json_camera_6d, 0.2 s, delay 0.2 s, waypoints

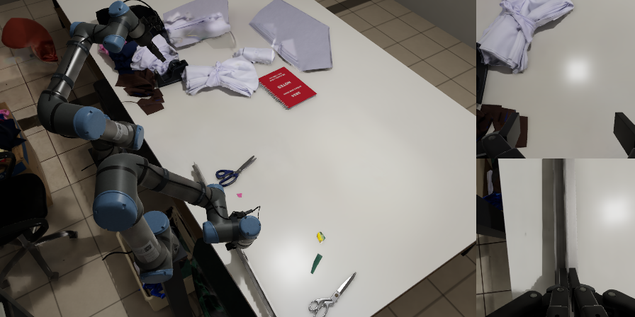R 2 351 1649, -13 40 91, 90 -33 27, 3. L -355 -469 1867, 40 39 83, 52 65 -55, 88. Camera 1566, 0 -63 -77
{"right": {"position": [0.002, 0.351, 1.649], "rotation": [-0.409, -0.857, 0.314, 0.903, -0.331, 0.274], "gripper": 0.003}, "left": {"position": [-0.355, -0.469, 1.867], "rotation": [0.753, -0.655, -0.053, 0.524, 0.647, -0.553], "gripper": 0.088}}

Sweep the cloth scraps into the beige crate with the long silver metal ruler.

{"right": {"position": [-0.005, 0.402, 1.605], "rotation": [-0.096, -0.924, 0.370, 0.995, -0.078, 0.063], "gripper": 0.000}, "left": {"position": [-0.355, -0.469, 1.867], "rotation": [0.753, -0.656, -0.053, 0.524, 0.647, -0.553], "gripper": 0.088}}
